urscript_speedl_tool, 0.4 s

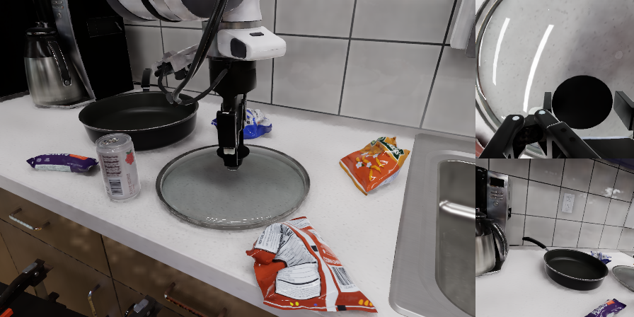R -8 262 510, 0 100 -3, 15 3 99, 66. Camera 323, 0 47 88, 100 1 0

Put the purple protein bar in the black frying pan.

speedl(in_tool([0.005, 0.001, -0.085, -0.01, 0.00, 0.00]), a=5)
rq_move(27)
